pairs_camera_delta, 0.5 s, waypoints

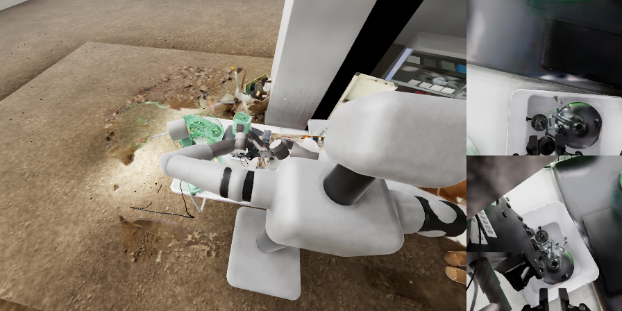R 83 -3 1013, -56 11 82, 57 -67 48, 10. L 14 -7 1039, -5 21 98, 99 14 2, 17. Camera 891, 0 -55 -84

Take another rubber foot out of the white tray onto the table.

R: position x=+0 y=+0 z=+0 rotation rx=+0.1 ry=+0.0 rz=+0.0 grip=-1 | L: position x=-2 y=+5 z=-50 rotation rx=+0.3 ry=+5.4 rz=-11.0 grip=-14
